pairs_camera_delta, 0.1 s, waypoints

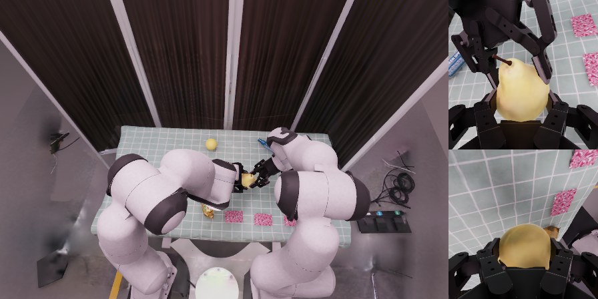R 129 143 1206, -69 54 48, -2 65 -76, 63. L 99 145 1204, 65 23 72, -3 96 -29, 61. Camera 1222, 2 -51 -86

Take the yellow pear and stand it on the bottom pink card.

R: position x=-1 y=+1 z=+0 rotation rx=+0.1 ry=+0.0 rz=-0.2 grip=-23 | L: position x=+1 y=+0 z=+0 rotation rx=+0.1 ry=+0.1 rz=+0.3 grip=-16
